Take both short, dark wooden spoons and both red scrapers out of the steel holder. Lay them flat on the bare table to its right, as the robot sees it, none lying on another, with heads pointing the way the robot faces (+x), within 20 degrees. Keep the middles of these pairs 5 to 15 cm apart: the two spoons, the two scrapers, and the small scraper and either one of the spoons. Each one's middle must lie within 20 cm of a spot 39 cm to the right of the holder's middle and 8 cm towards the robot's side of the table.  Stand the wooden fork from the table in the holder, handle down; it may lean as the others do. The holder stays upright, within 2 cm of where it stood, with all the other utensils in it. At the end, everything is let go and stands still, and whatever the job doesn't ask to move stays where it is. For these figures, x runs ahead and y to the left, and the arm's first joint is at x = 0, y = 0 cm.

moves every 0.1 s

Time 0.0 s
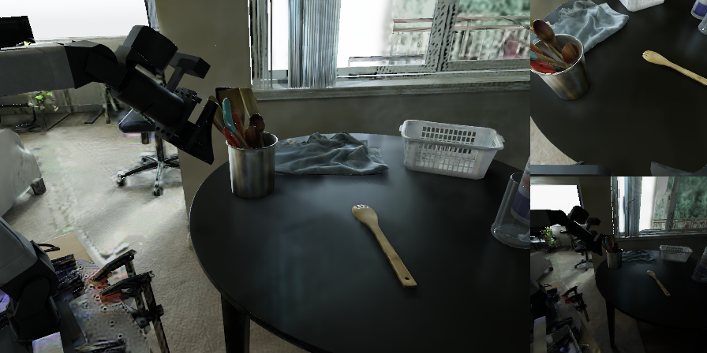C527 R466569415558565549564501423074

R512507501501501499495
R525513502501503498495
R544525504502505496489
R557541505501506497494
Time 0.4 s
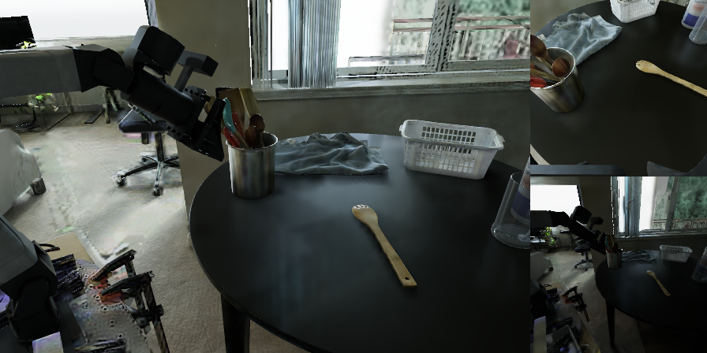C527 R474570415563560549560501420060

R563551506501506497487
R565550507502506496500
R566543509503505493489
R568538510504505492500
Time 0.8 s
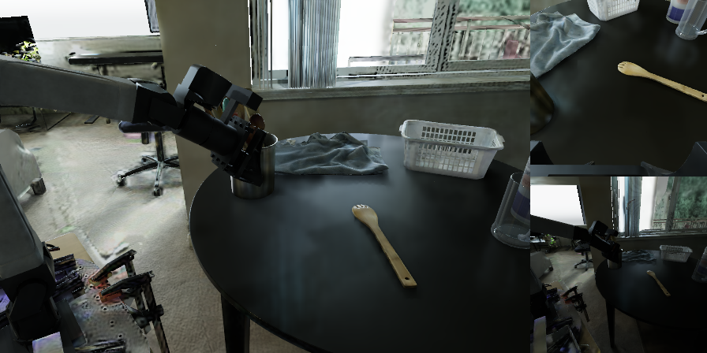C527 R494585416568559543553501415047

R568538509504505492491
R568538508504505492500
R570534508504506491495
R571528509505506490500
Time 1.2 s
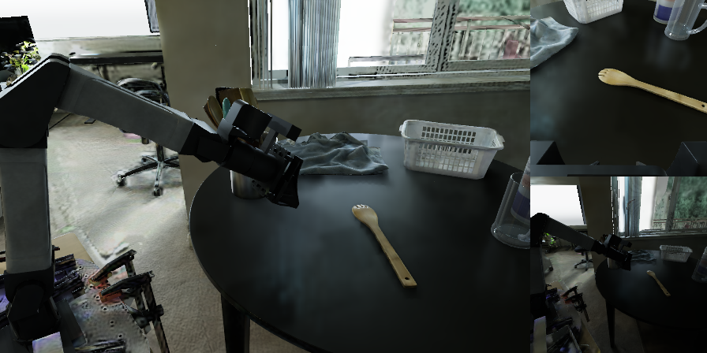C527 R511598417573556540548500412041

R572527509505506490500
R571529507505506491500
R565531505504506492500
R559533503503506494500
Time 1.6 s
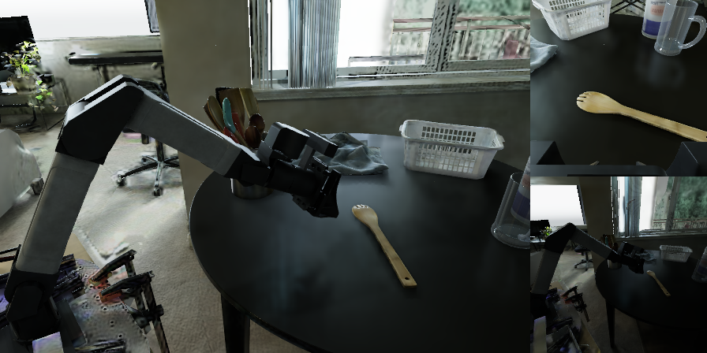C527 R534606419580547538543500410041

R547530502502506496500
R540527500502505497500
R527523498501504498500
R519520497501504499500
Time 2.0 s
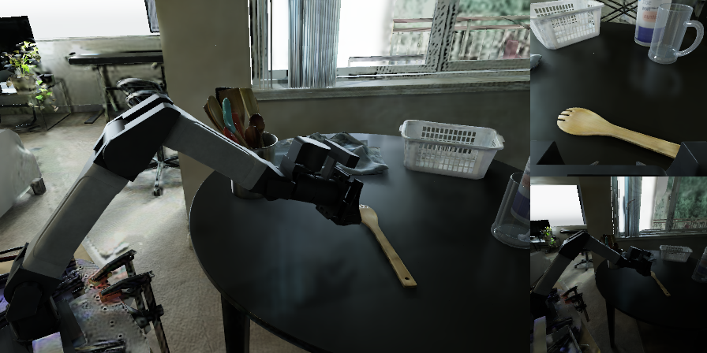C527 R548612421584541536540500408041

R510518495500503501500
R505517496500502502500
R503517495499502502500
R502519495499502503500
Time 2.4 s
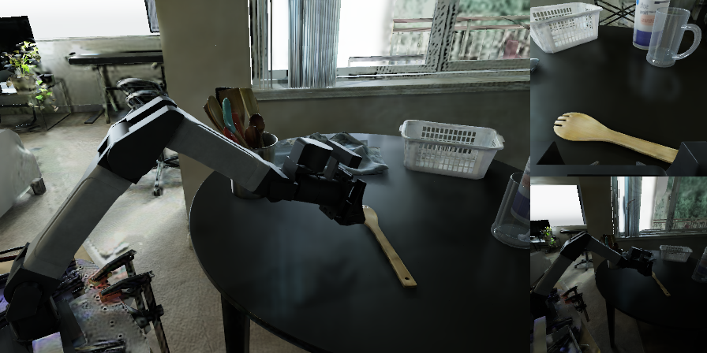C527 R549612421585539536539500408041

R501519495499502503500
R501519495499502503500
R500519495499502503500
R500514496499501503500
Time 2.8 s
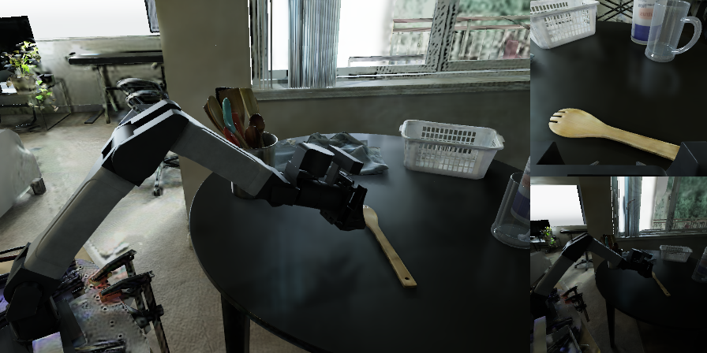C527 R550615420584541535538500408041

R500506497
hold
R499498500
R499498501
R499498501
R499498501
R499498501
R499498501
R499498501
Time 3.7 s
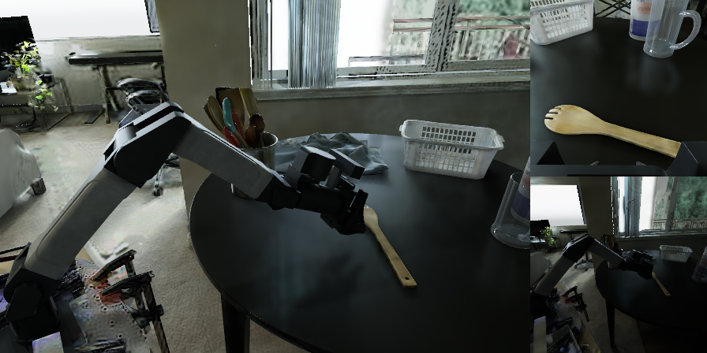C527 R550617419584542534537500407041

R499498501
R499498501
R500498501
R500498501
R500497501
R500498501
R500498501
R500498501
R508499503
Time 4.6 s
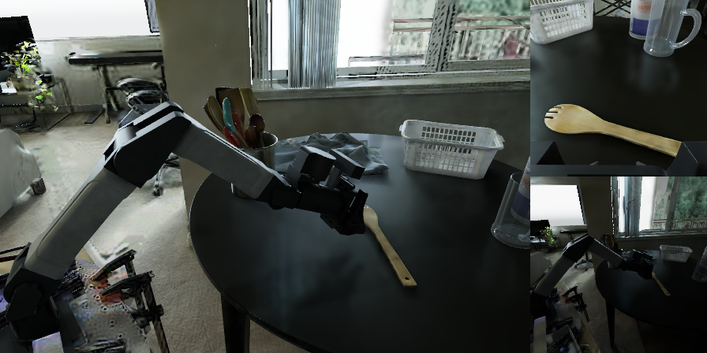C527 R550617419584543534537500407041

R516500506501501498500
R529504511501501498489
R535517512500501500489
R526530508498501503500
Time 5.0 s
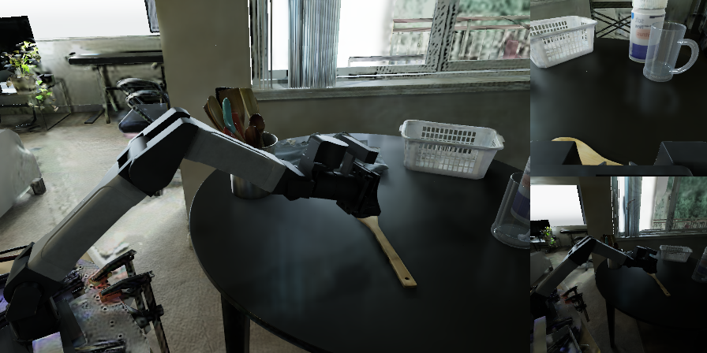C527 R561609424587534535537500407028

R523539506497501506496
R525541506497501506492
R521534504498501505500
R514538501498501505500
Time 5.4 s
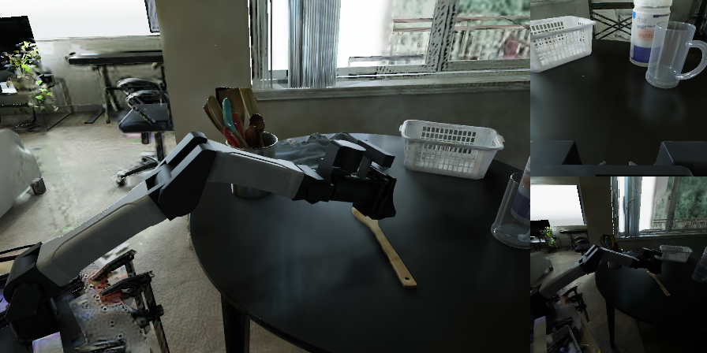C527 R570613427587533535537500407024

R508544498497501507500
R508547498497501506500
R505552497497501506500
R500547494497501506500
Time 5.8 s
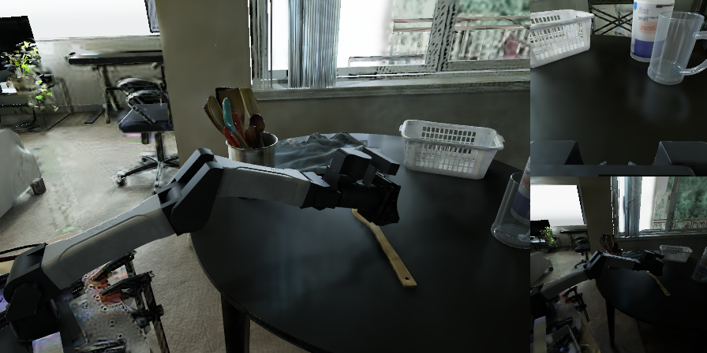C527 R573620429587534535537500407024

R498538494497501506500
R498526494498501504500
R500518495
R495517493498502506500
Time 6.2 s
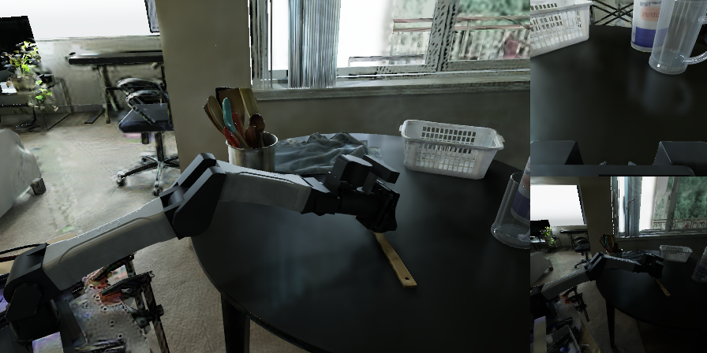C527 R573624428586537535537500407024

R490517491496504509500
R477518486494507515509
R465515483493509518509
R454510481493508520518
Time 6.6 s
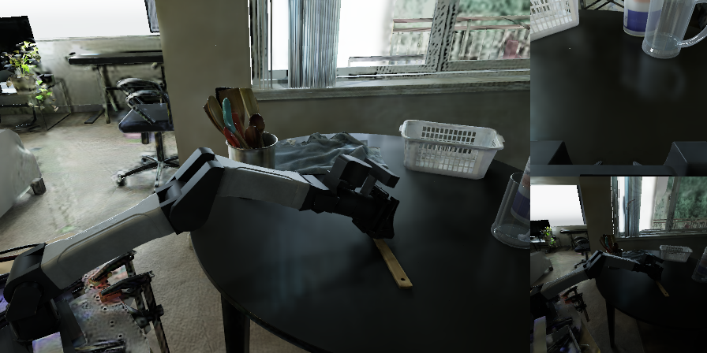C527 R568626424584547528532501405036

R447511480492507520511
R457510487494504515507
R456511490495503513505
R453512491495502513507
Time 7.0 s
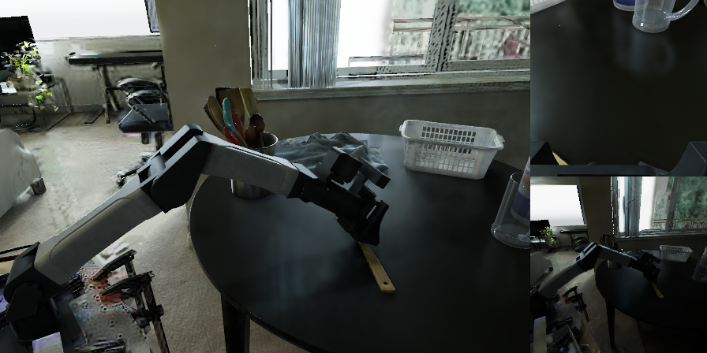C527 R557626420579558522526501404049

R458512492495501512505
R454513492495500512500
R451513491495499512500
R455513491495499512500
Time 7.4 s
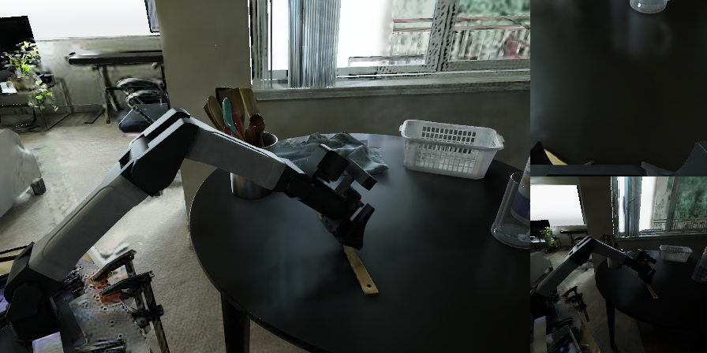C527 R546626417574564520525501403052

R453514491495498512500
R450514490495498512500
R453515490495498511500
R451514490495496512500
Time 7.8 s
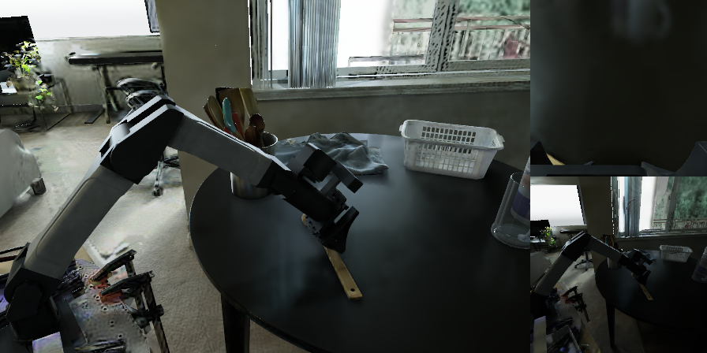C527 R537626414570569519525501403052

R449514489495495512500
R453514490495495511500
R449515489495494511500
R447514489495493511500
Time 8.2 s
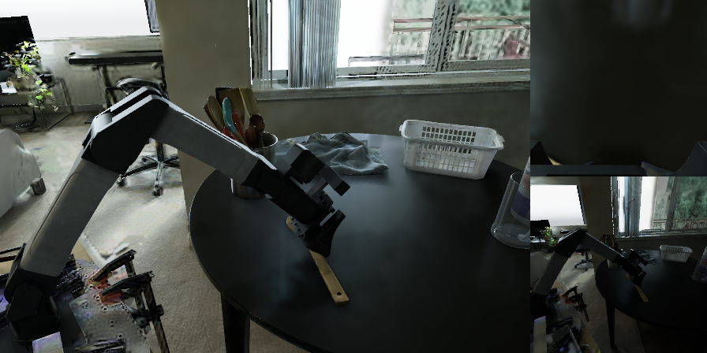C527 R527626411566572519526501403052

R452514490495493511500
R450514489494490511500
R451513488495489510500
R453511488495489509500
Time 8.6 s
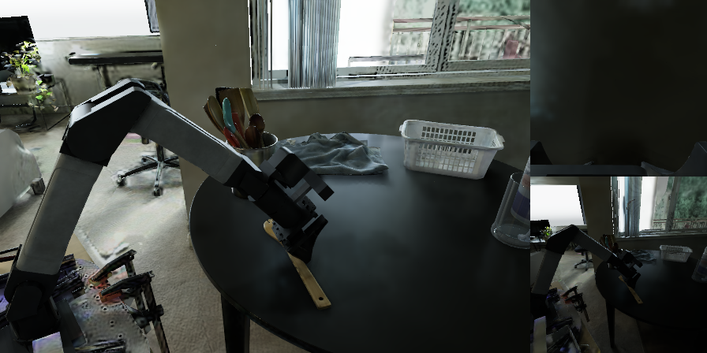C527 R517627408561577520530501405052

R456510488495488508500
R462508489496488507500
R463508489497488506500
R468508489497489506500
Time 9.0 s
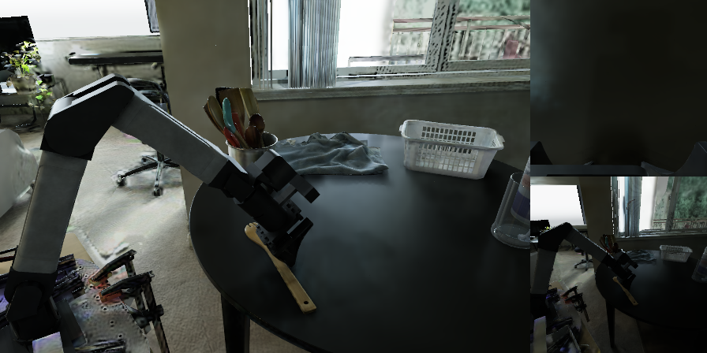C527 R508628406556579524539500408052

R471508491497489506500
R474508490497490505500
R475508489497491505500
R476508489497492505500
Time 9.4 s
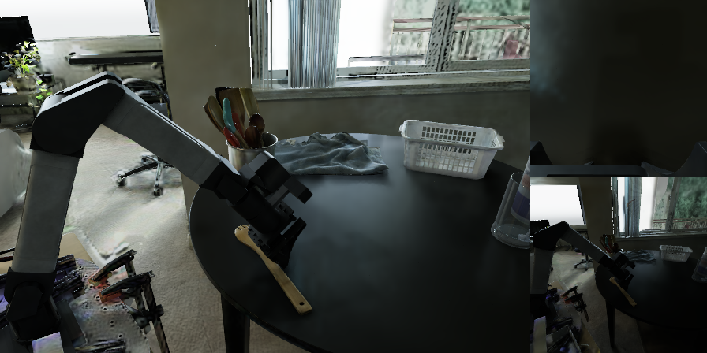C527 R504628405553580528546500411052

R477508489497492505500
R477508489497492505500
R477508489497493505500
R480508490497495505500
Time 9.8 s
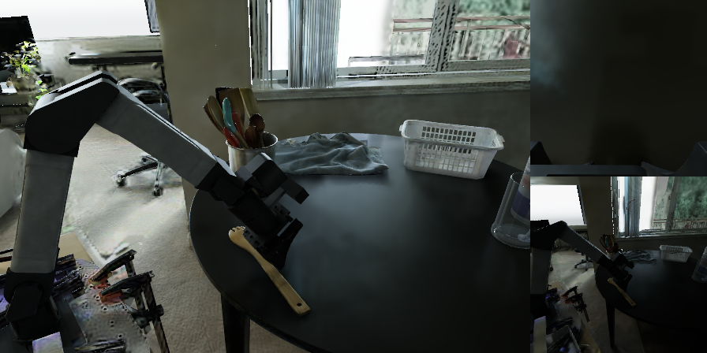C527 R501628404551581530551500414052

R482508492498496504500
R484507492498497504500
R484508493498497504500
R485507493498498504500
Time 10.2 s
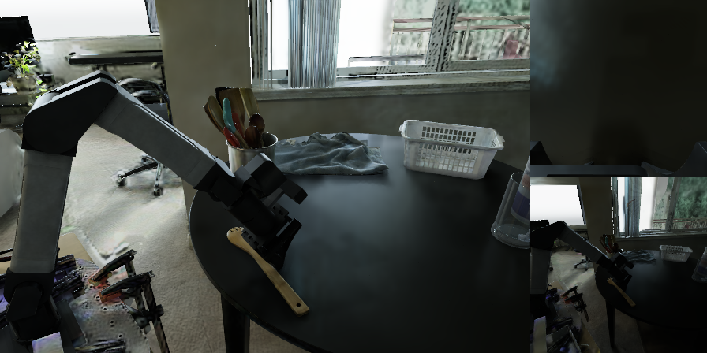C527 R501628404550581531552500415052

R485507493497498504500
R486507493498498504500
R489507495498499504500
R491507496498499504500
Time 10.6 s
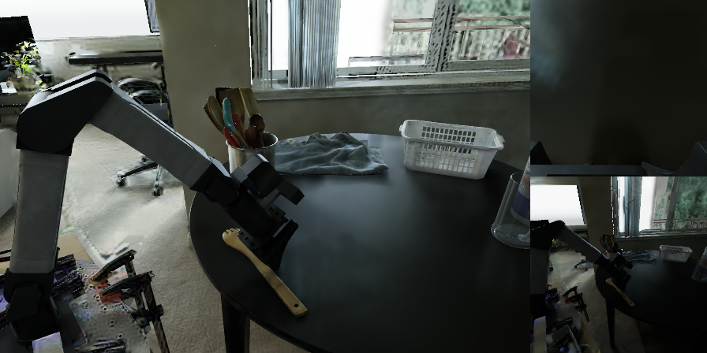C527 R499628403549581531553500415052

R493507497498500503500
R493507497498500503500
R496503499498500503500
R500499501498500503500
R507491506498500503500
R514483511
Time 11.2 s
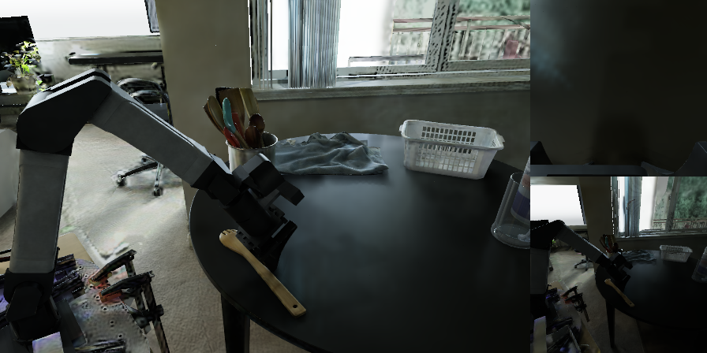C527 R497628402546584530554501416052

R526464525502497498500
R536448537505494494500
R529438550510488490500
R517436558513482489500
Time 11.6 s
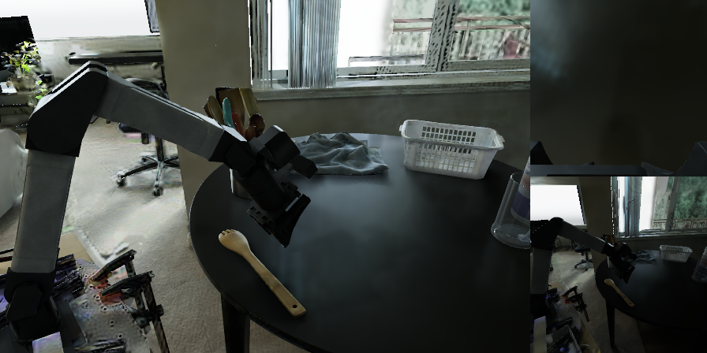C527 R504616407544584532557502418052

R503441559515478490500
R499437559516476489500
R502427561518476487500
R505417563520475484500
